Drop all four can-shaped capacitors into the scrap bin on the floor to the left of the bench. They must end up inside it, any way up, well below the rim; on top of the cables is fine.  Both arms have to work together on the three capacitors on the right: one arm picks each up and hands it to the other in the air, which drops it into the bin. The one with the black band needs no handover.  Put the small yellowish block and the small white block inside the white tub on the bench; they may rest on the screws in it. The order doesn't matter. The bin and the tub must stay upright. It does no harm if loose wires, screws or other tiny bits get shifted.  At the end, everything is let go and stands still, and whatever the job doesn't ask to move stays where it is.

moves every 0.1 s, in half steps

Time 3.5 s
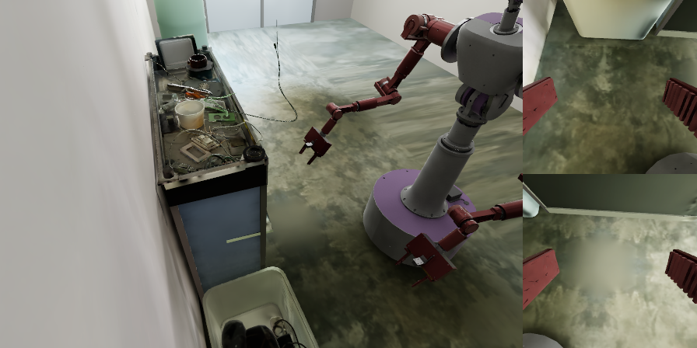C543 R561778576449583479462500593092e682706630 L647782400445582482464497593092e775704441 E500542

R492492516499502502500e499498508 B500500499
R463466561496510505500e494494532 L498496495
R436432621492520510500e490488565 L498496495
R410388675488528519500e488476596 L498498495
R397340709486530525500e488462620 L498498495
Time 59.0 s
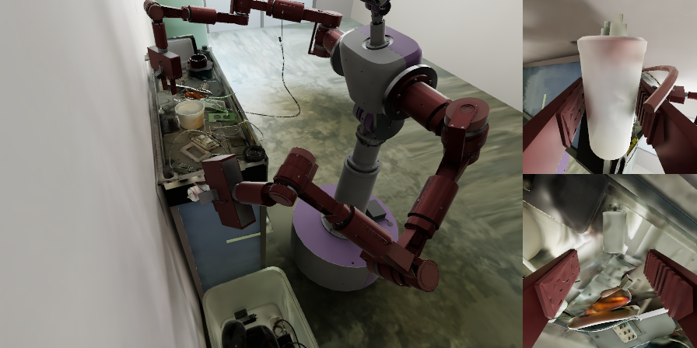C543 R401657543496600497425499567055e478593596 L463643385436554555472417549036e586654334 E500542

hold
L492562499494500492490e499512508
L486724504475502475490e500548530
L514900515453512457490e510588558
L526778517470510469490e509562541
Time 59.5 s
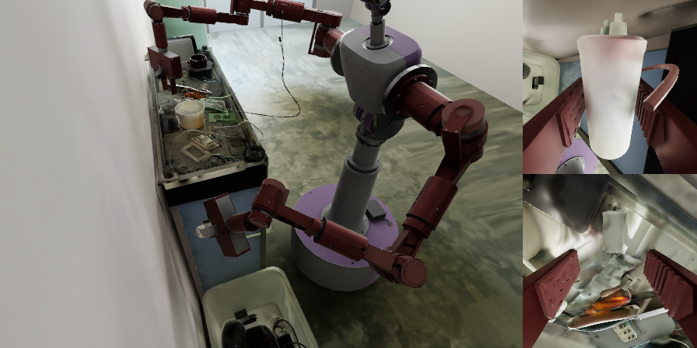C543 R401657543496600497425499567055e478593596 L462687386448573545462433564036e586663341 E500542

L578804526465520465490e519572551
R500496500 L558718515472516478490e514550539
L624788533467526466490e528570554
L580684519475520481490e519544538
L619694527475524475490e525550544
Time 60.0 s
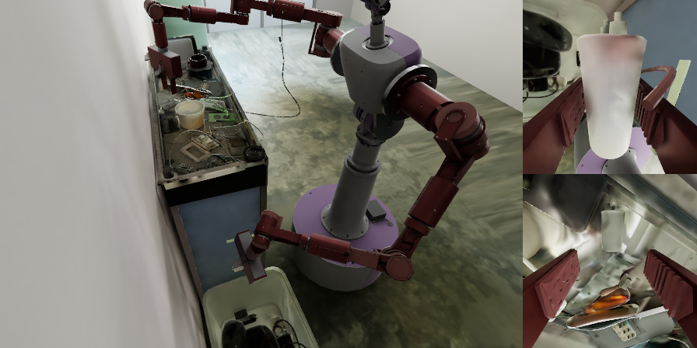C543 R401656544495600497426499567055e478593596 L485753393478593529462464585036e591678352 E500542

L605668520477528482490e524544542
L572600518488514485490e515526524
L511514504
hold
hold
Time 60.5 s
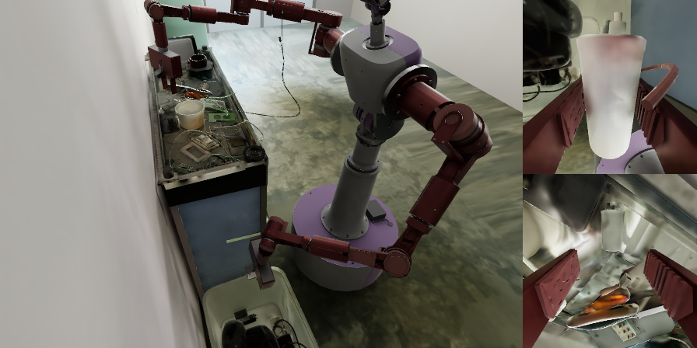C543 R401656544495600497426499567055e478593597 L498773395488597521470476592036e594683357 E500542

hold
hold
R500512500502500501494 L498500499500500500537
R500524500502502501494 L500500500500500500537
R500528500 L501500498500500500526
R501522498
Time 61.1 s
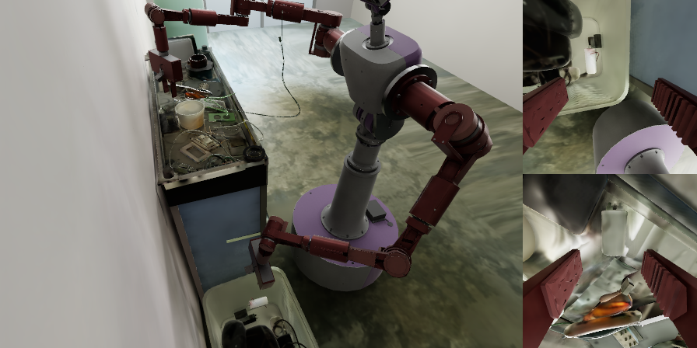C543 R401660543495600498426498567050e478595597 L498773395488597521470476592072e594683357 E500542

R499522497502502501500
R498526499502504501500
R500528500
R501522498500502500500
R500522500
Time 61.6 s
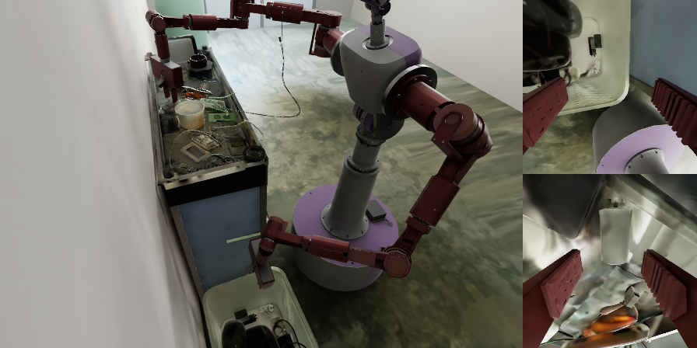C543 R400666543494600498427497568050e478598597 L498773395488597521470476592072e594683357 E500542

R498526499
R498530499
R500522500
R500520500
R497524501
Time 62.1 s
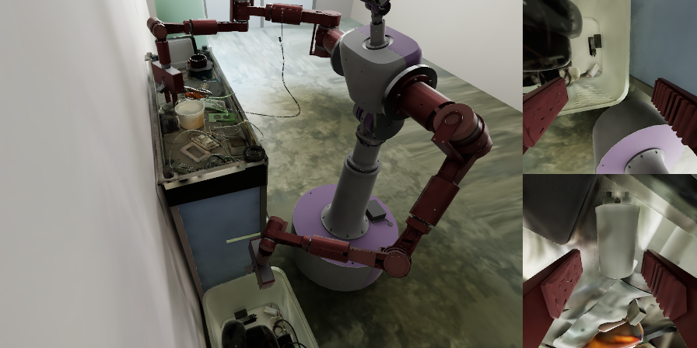C543 R400673542494600498427497568050e477600597 L498773395488597521470476592072e594683357 E500542

R497528501
R500520500
R500508500502500501460
R500502500502500501460
R501500498500500500469
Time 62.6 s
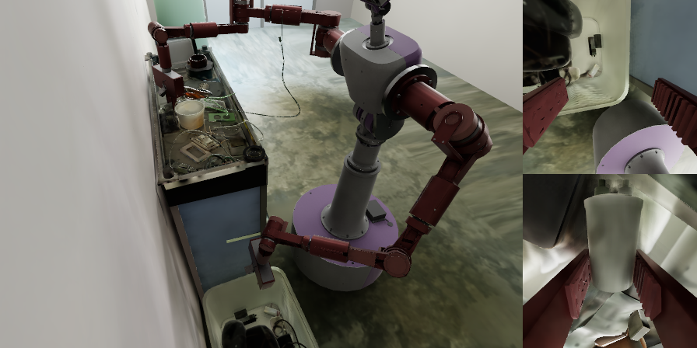C543 R400676543494600499427496569032e477602597 L498773395488597521470476592072e594683357 E500542

R500500500500500500469
R499500502500500500469
R500484500 L502478494
R503468499 L504456489
R504438501 L506424477
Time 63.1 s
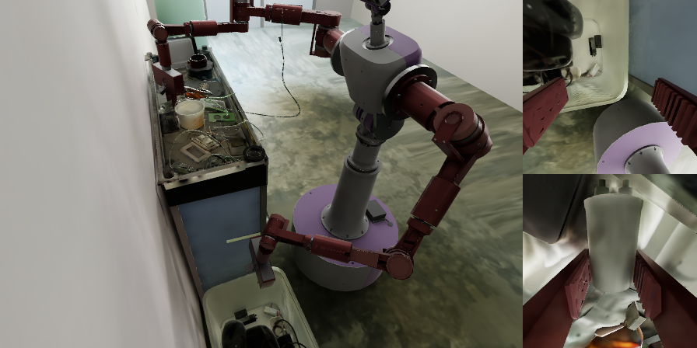C543 R400672544494600500427496569032e477600597 L498767394488597521471476593072e594682354 E500542

R504412501 L508398469
R504402501 L508388465
R504402499 L508390465
R503444499 L503436478
R501484498 L500482494
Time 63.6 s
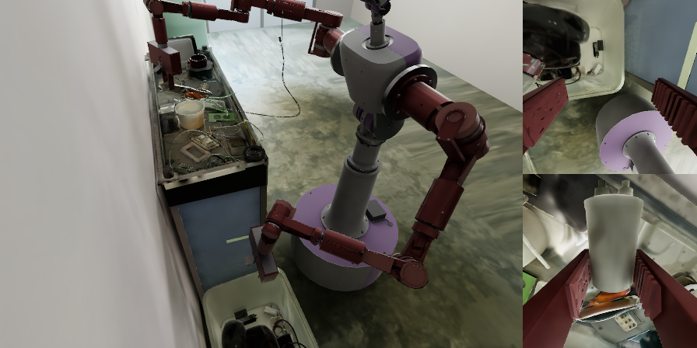C543 R401652543494600499428496569032e479591595 L499743386487597521471476593072e596675346 E500542

hold
hold
hold
R502500488498502499490e499500496
R513496456492504497490e497504489
R529492415484506497490e497508482
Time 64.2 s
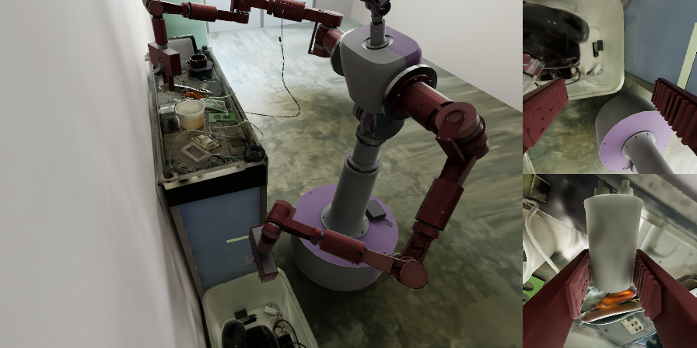C543 R402652540495600498429498570032e479591594 L499743387487597521471476592072e596675346 E500542

R545486378477508494490e495510477
R561476350473510491490e496512469
R580466331468510487490e494514462
R599456322466512482490e496516461
R615446326468512477490e496518456
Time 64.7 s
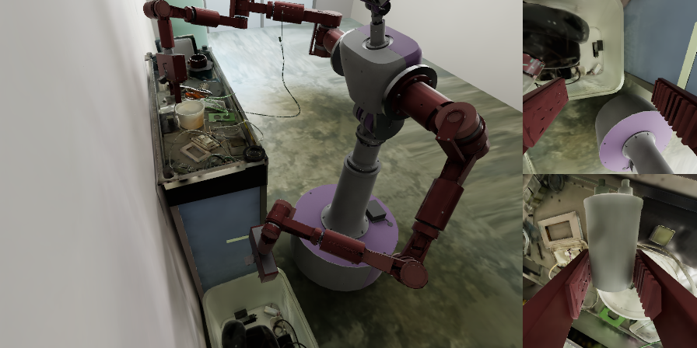C543 R420645501503596472439524576032e477594586 L499743387487597521471476592072e596675346 E500542

R624438337469512473490e498518455
R633428348470510469490e497518457
R635422368473508468490e499516460
R630422389477508467490e500516462
R615426414482504471490e501514466
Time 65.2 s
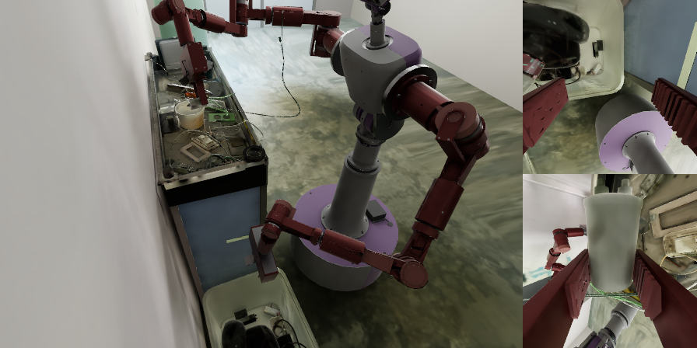C543 R457624460526580446462560570032e477599575 L499743387487597521471476592072e596675346 E500542

R597436436485502474490e501512471
R573450457490502480490e500510481
R541470478496500488490e501506490
R515488492e501502496
R503498499
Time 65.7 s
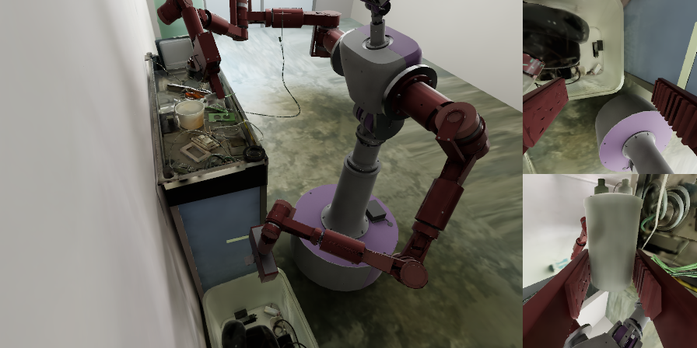C543 R470615452534573441470568567032e477601570 L499743387487597521471476592072e595674345 E500542

hold
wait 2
L466444506508496509500e492488491
L396290522527488534500e472454470
L351100543549486563500e454414449
L411218527532494544500e470440465
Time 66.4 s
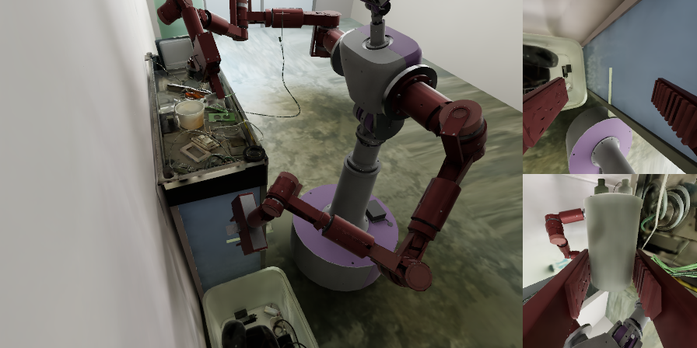C543 R470615452535573441470568567032e477601570 L481701392464586538472452583072e591666340 E500542

L464178532530500548500e473432466
L486258529525500534500e481450475
L525172540530506550500e479428468
L531282534521506532500e489452477
L563260533518510540500e487442477
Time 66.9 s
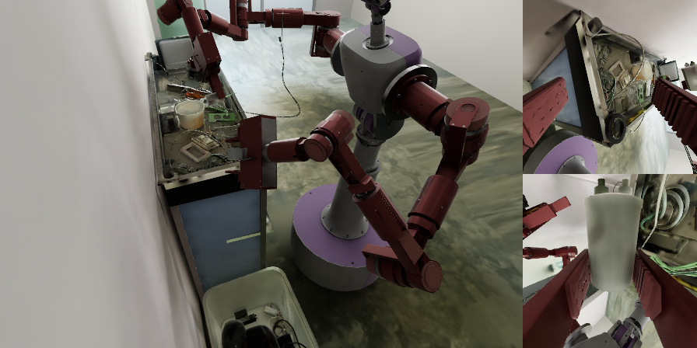C543 R470615452535573441470568567032e477601570 L482624402438553558500426567072e585651332 E500542

L575298535517512531500e490450480
L544384519506506519500e493468489
L509482503
hold
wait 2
L481504525510504495500e484502511
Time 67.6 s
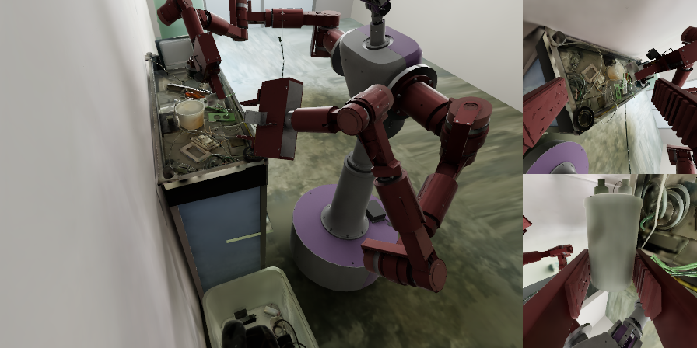C543 R470616452535573441470568567032e477601570 L489603406435542564510422562072e582645332 E500542

L435516592534510480500e447506539
L391532666555514462500e408506573
L376544705561514451500e392504594
L392546694551510454500e405502594
L432534633532504469500e439502568
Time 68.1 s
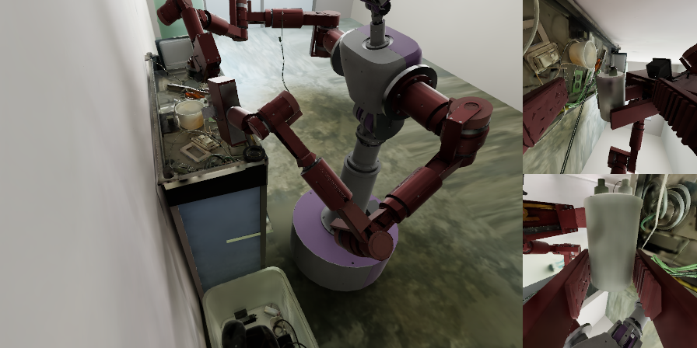C543 R470616452535573441470568567032e477601570 L463614447454529584482404523072e564647348 E500542

L475516555513502487500e475500530
L496502511
hold
hold
hold
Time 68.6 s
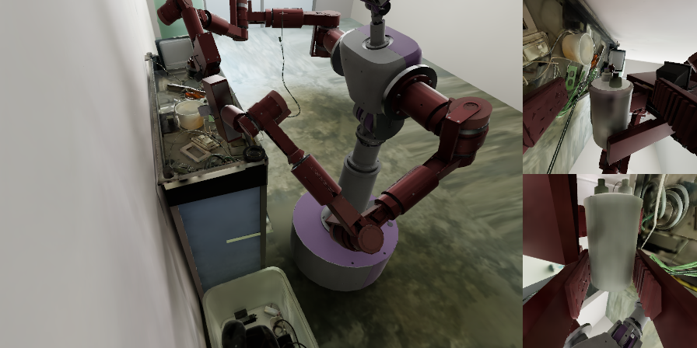C543 R470616452535573441470568567032e478601570 L461615452456527586479404520072e560647352 E500542

L500500500500500500460
L500500500500500500460
L501500498500500500460
L501500498500500500463
L500500500500500500469
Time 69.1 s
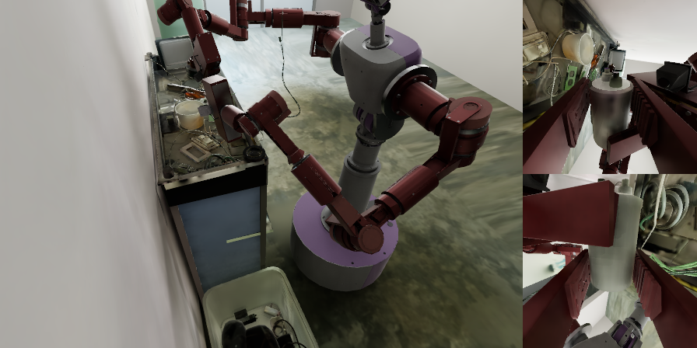C543 R470616452535573441470568567032e478601570 L461615452456527586479404520032e560647352 E500542

L500500500500500500469
L500500500500500500469
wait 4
R503500499500500500523
R501500498500500500523
R500500500500500500515
hold
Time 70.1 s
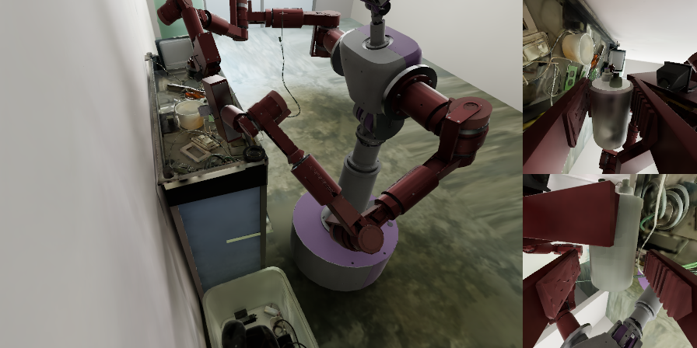C543 R470616452535573441470568567054e478600571 L461615452456527586479404520032e560647352 E500542

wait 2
R481466525
R463432555
R468442544497500501465
R484468524497500501465
R495488509500500500484
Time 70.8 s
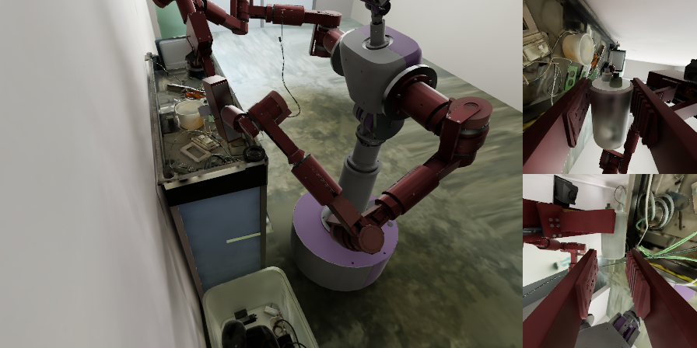C543 R464605460535572440471569566022e478595573 L461615452456527586479404520032e561647352 E500542

R499496502500500500495
hold
hold
hold
R479516512503502503500e500498506
R425558549513508513500e497498527
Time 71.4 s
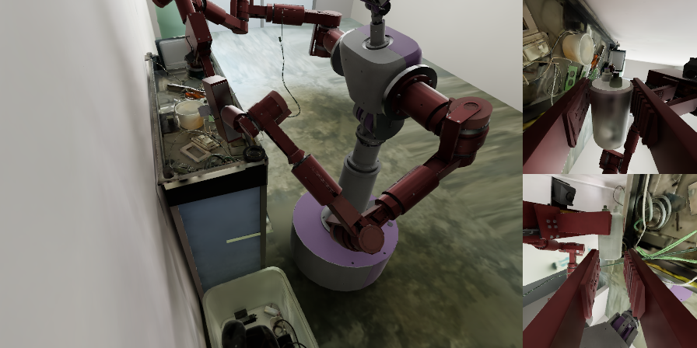C543 R461607462532574441469567568019e478595575 L461615452456527586479404520032e561647352 E500542

R364608604524512523500e496500551
R319644669535514529500e498500575
R304658730545514530500e502500589
R388592650528508516500e500500555
R403586674532508513500e504500556
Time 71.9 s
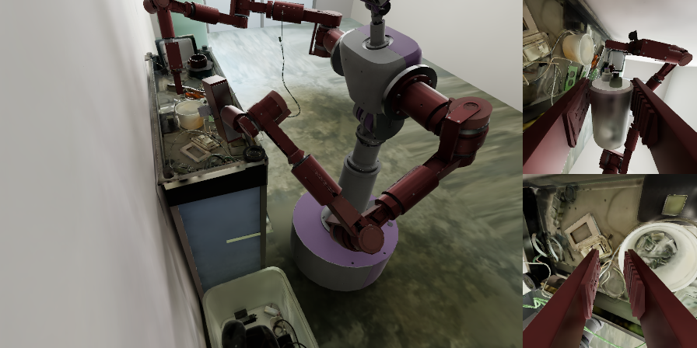C543 R422639506510593465464536586019e478595592 L461615452456527586479404520032e561647352 E500542

R382612760546506515500e510500579
R424574683531508508500e507500555
R451554663527506503500e508500545
R455556694531502502500e511500550
R470540646523504501500e508502540
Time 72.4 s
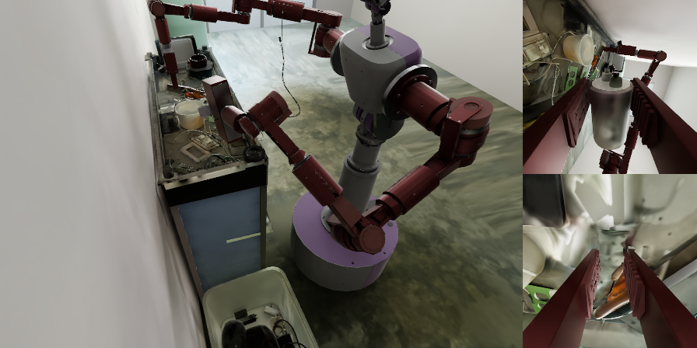C543 R404658557503600495467506594019e479595605 L461615451456527586479404520032e561647352 E500542

R491514558508502501500e505500516
R499502510
hold
hold
hold
L489536420486490504490e528512473
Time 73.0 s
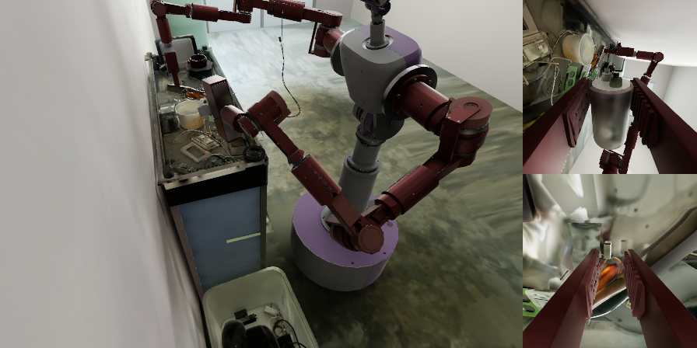C543 R404659563503600496468504595019e480595608 L461616449455528585480404521032e563647350 E500542

L478614244457468509490e591534423
L485594291467474504490e577528439
L515608250459470497490e595524436
L536610238453472497490e601522437
L523564343476482496490e561512463
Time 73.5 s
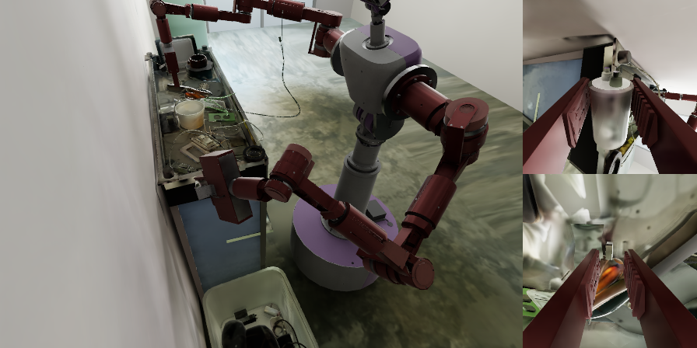C543 R403659561503600496467505594019e480595607 L462643386436554556472417548032e584653335 E500542

L510514472
hold
hold
hold
L491562501492500493490e499512508
L486722504474504476490e500548530
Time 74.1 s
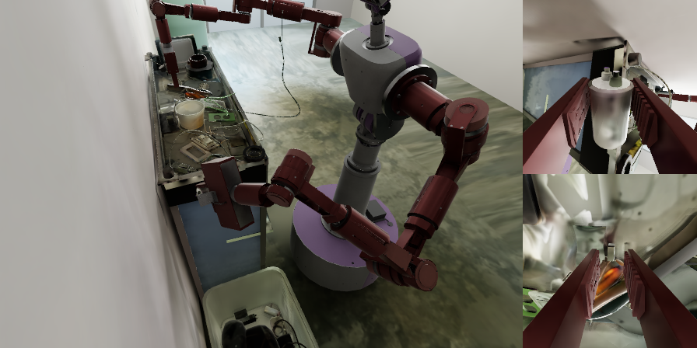C543 R403659561503600496467505594019e480595607 L461654385438559552470421553032e586656336 E500542

L514904515455512457490e510588558
L524772517470510469490e507560541
L579808529463520464490e516570554
L557718517472516478490e514550539
L624788533468526464490e526570555
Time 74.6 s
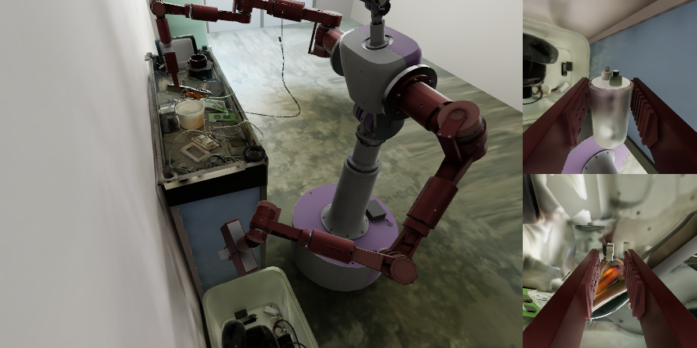C543 R403658561503600496467505594019e480595607 L474729390467587536459452577032e588672347 E500542

L583684517475520479490e519544538
L625708531475526473490e529552546
L605668520477526482490e525544540
L572598518488514485490e517526525
L511516504
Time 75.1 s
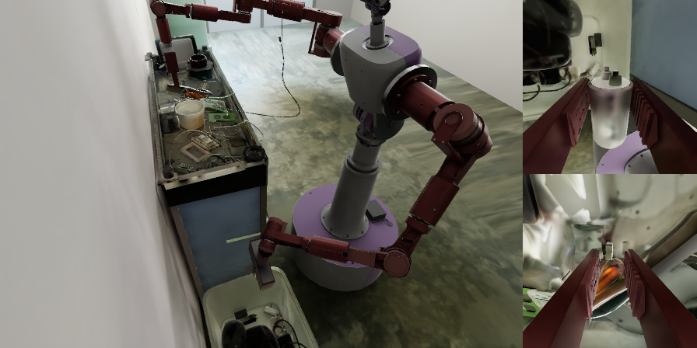C543 R403658562503600496467505594019e480595608 L498774395489597521470476592032e593683357 E500542

hold
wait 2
R503522497500502500500e501510509
R512564496499508502500e503532528
R516572497499508502500e505536535
R510536501e502518518
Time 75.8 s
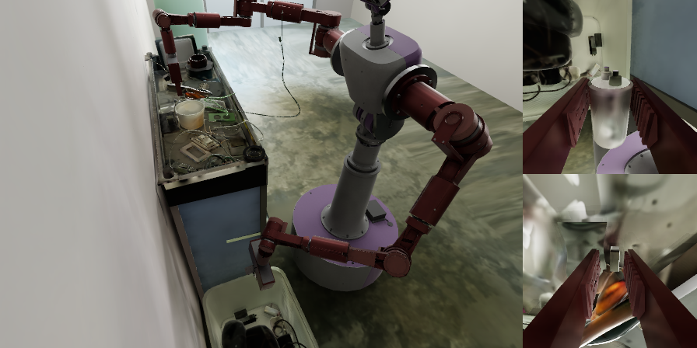C543 R406669560502600496470504595019e480599611 L498774395489597521470476592032e593683357 E500542

R504508501
hold
hold
hold
R500502500 L500498500500500500540
R497504501 L500498500500500500540
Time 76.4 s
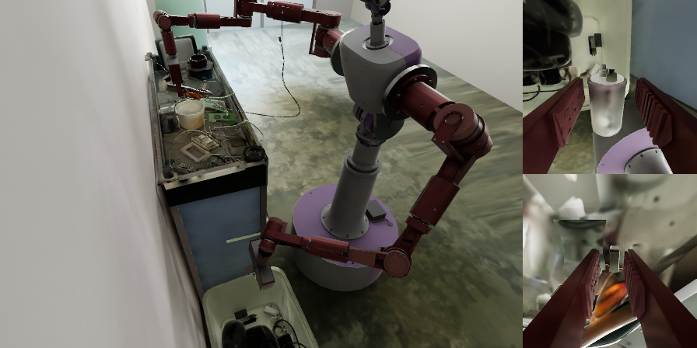C543 R406670560502600496470504595019e480600612 L498774395489597521470476592043e593683357 E500542

R499504502 L499500502500500500529
R500504500
R500506500
R499506502
R499506502
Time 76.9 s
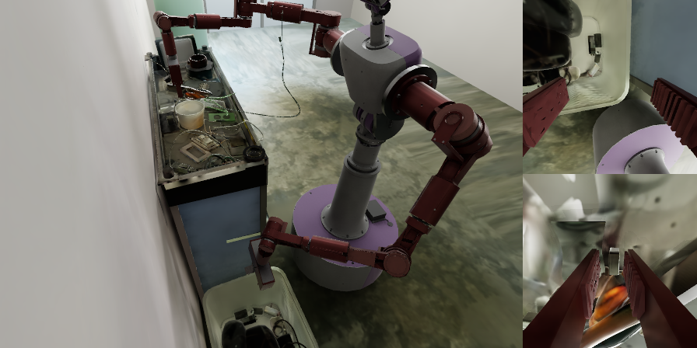C543 R406671560502600496470504595019e480600612 L498774395489597521470476592071e593683357 E500542

R500504500
R500504500
R500504500
R500506500
R500506500
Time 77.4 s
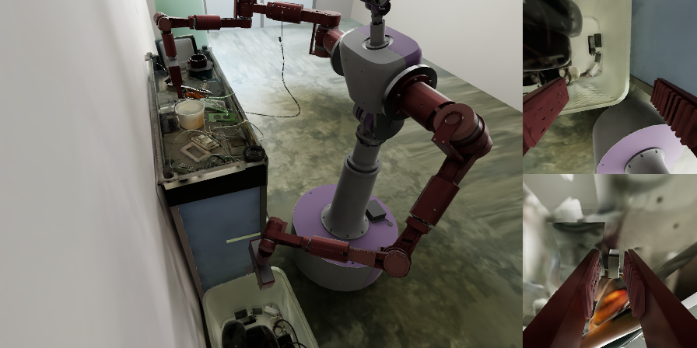C543 R406672560502600496470504595019e480601612 L498774395489597521470476592071e593683357 E500542

R500506500
R499506502
R500504500
R500504500
R500504500
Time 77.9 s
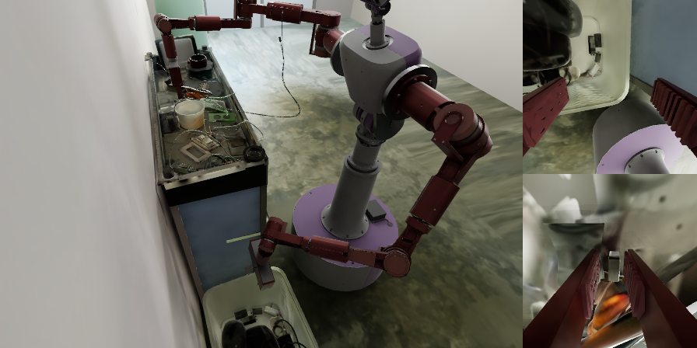C543 R405673560502600496470504595019e480602612 L498774395489597521470476592071e593683357 E500542

R500504500
R500506500
R500506500
R500506500
R500506500
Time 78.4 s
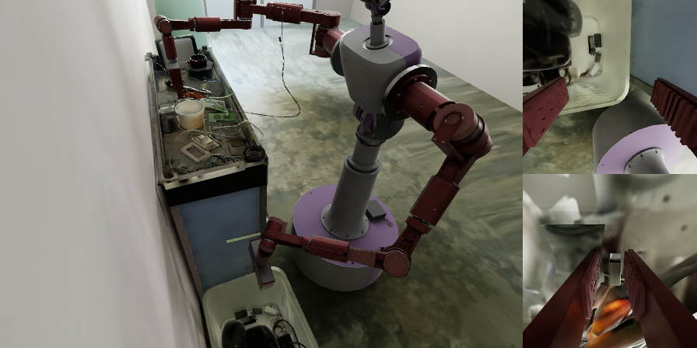C543 R405674560502600496470504595019e480602612 L498774395489597521470476592071e593683357 E500542

R502504501
R502504501
hold
hold
hold
hold
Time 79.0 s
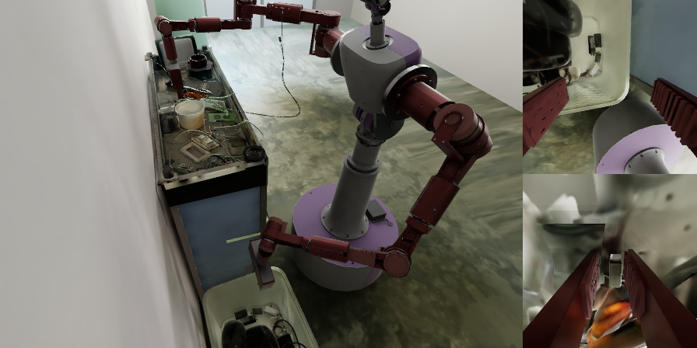C543 R406675560502600496470505595019e480602612 L498774395489597521470476592071e593683357 E500542

R500500500500500500481
R500500500500500500481
R499500502500500500492
R500498500500500500492
R500500500500500500492
R499484502 L503478492
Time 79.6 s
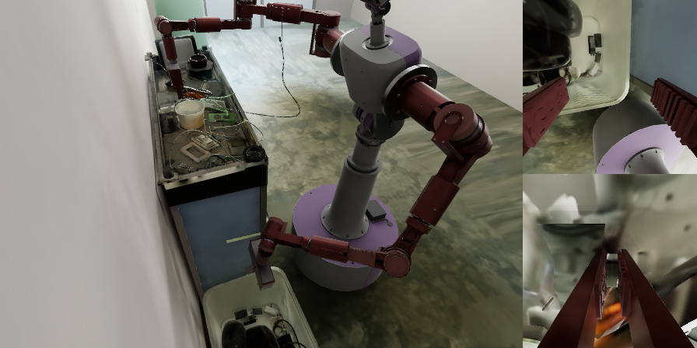C543 R406675560502600496470504595009e480602612 L498773395489597522470476592071e594683357 E500542

R499466502 L504456487
R501462498 L503450484
R501464496 L503452486
R513452475 L504436480
R522438455 L506420475
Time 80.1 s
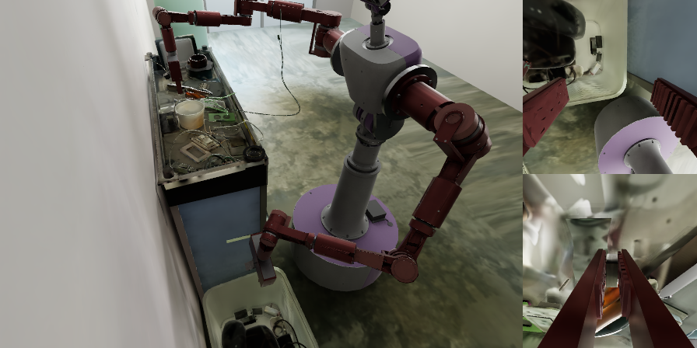C543 R407666560502600496471504596009e481598611 L499760392489597521471476593071e595680352 E500542

R531438434 L506420475
R536444424500502500492 L506426477
R537444420 L506428477
R537444422 L506426477
R537444420 L505426479
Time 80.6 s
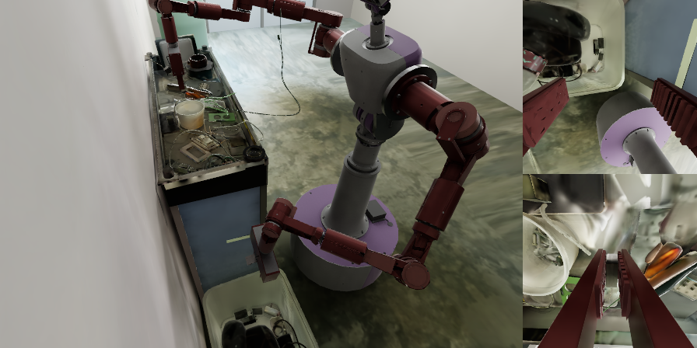C543 R415651540502600496472504596009e480592603 L500740386489597521471476593071e596674345 E500542

R537444420 L505426479
R537446422 L505428479
R536448424 L505430479
R527462444 L505448485
R519474462 L502466488
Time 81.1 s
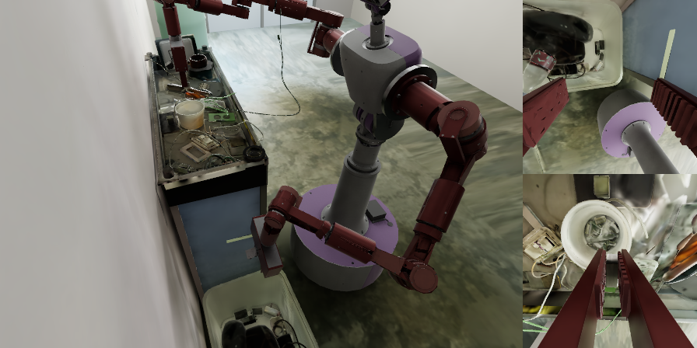C543 R425637519502600496471504596009e480585590 L501721380488597522470476592071e595669340 E500542

R509486480 L502484494
R502496494 L501494498
hold
hold
R495568496e491534514
R501696490e480594535
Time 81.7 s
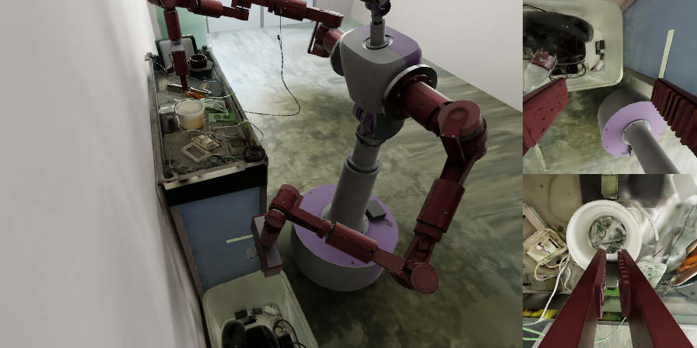C543 R425647516501600495471505596009e479588589 L502720380488597522471476592071e595668339 E500542

R516726491e480608540
R514620503e492558523
R506526502
hold
hold
hold
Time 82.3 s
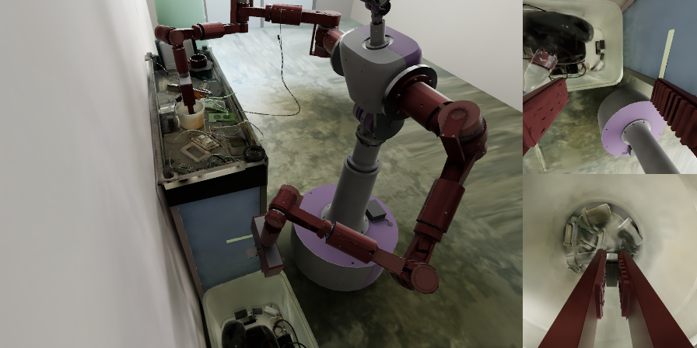C543 R427670517502600496471504596009e477600594 L502720380488597522471476592071e595668339 E500542

R500500500500502500514
R500500500500502500512
R500500500500500500505
hold
hold
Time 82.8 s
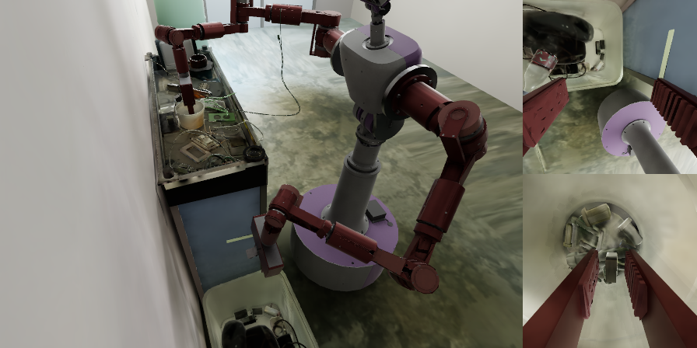C543 R427670517502600496472504596021e477600594 L502720380488597522471476592071e595668339 E500542

hold
R500484500
R500470500
R492444497499500502505
R487426494499500502505
R465426484501500504510
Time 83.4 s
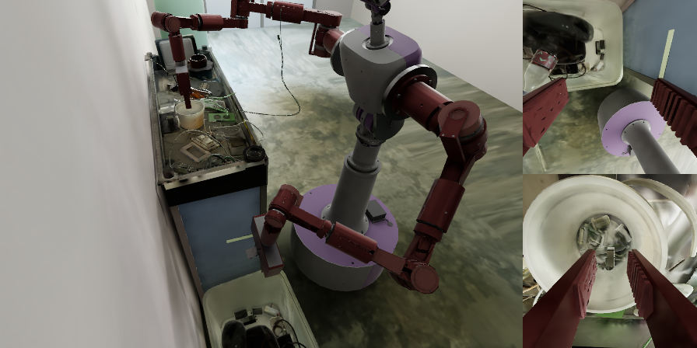C543 R426659517501600496472504596025e477595592 L502720380488597522471476592071e595668339 E500542

R445436475500500506508
R436444470502502507507
R432448469501502509505
R452462473500500506500
R468476483501500504500
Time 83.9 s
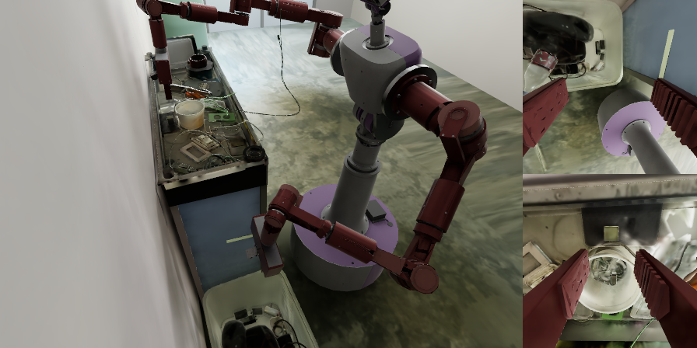C543 R410644510495600497473502596038e480587572 L502720380488597522471476592071e595668339 E500542

R486488491
R497498497
hold
hold
R500512500
R498524499
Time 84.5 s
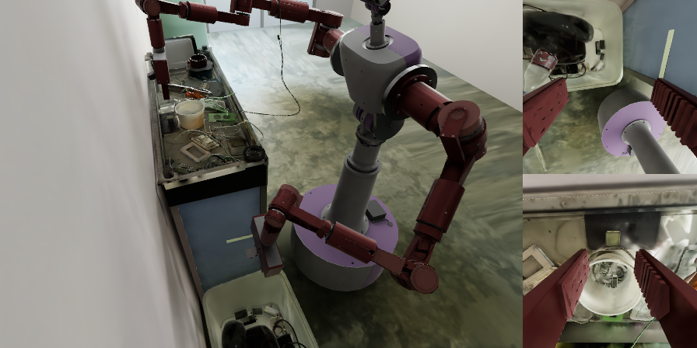C543 R408644509494600497472501596038e481586569 L502720380488597522471476592071e595668339 E500542

R499528497
R498528499
R500520500
R500520500
R497526501
